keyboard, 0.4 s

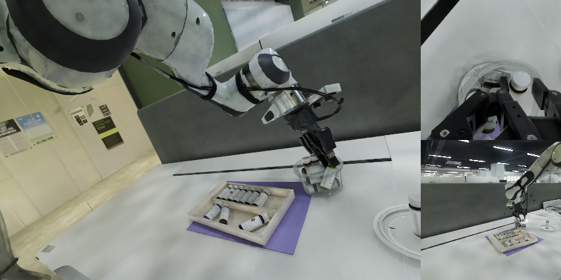R 216 300 505, 17 92 -34, 9 -36 -93, 31. Camera 374, -10 24 96, 93 38 0

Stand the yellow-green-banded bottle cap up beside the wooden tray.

> d1 r3 s1 x31
